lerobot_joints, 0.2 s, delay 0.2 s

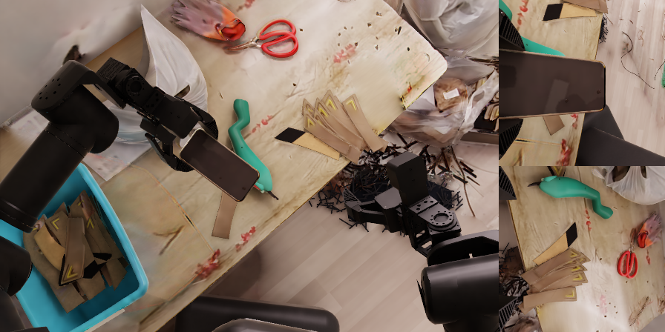R joints 9 -26 9 -145 -3 83 28, 376 -168 210, 52 37 -77, 58 -82 0, 94. L joints -36 43 -43 -84 -5 -9 -87, 399 157 180, -27 -52 -81, -86 51 -4, 75. Camera 179 36 1074, 22 2 -97, 11 -99 0
{"right_j1.pos": 8.6, "right_j2.pos": -26.2, "right_j3.pos": 8.6, "right_j4.pos": -144.8, "right_j5.pos": -3.2, "right_j6.pos": 82.7, "right_j7.pos": 28.2, "right_grip.pos": 100, "left_j1.pos": -35.9, "left_j2.pos": 42.5, "left_j3.pos": -43.2, "left_j4.pos": -83.6, "left_j5.pos": -4.7, "left_j6.pos": -8.6, "left_j7.pos": -86.9, "left_grip.pos": 79}

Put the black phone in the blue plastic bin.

{"right_j1.pos": 17.9, "right_j2.pos": -21.4, "right_j3.pos": -5.7, "right_j4.pos": -146.5, "right_j5.pos": -5.5, "right_j6.pos": 76.1, "right_j7.pos": 26.1, "right_grip.pos": 100, "left_j1.pos": -29.5, "left_j2.pos": 60.1, "left_j3.pos": -40.0, "left_j4.pos": -88.9, "left_j5.pos": 5.2, "left_j6.pos": -21.4, "left_j7.pos": -87.0, "left_grip.pos": 60}
